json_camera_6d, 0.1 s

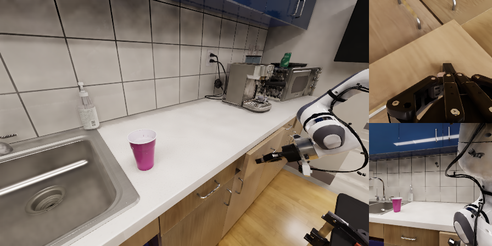R 360 186 719, -76 39 52, -63 -27 -73, 1. Camera 541, 2 -91 -42
{"arm": {"position": [0.360, 0.186, 0.719], "rotation": [0.147, 0.881, -0.449, -0.631, -0.266, -0.729], "gripper": 0.001}}

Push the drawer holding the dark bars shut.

{"arm": {"position": [0.347, 0.178, 0.750], "rotation": [0.092, 0.909, -0.408, -0.638, -0.261, -0.724], "gripper": 0.000}}
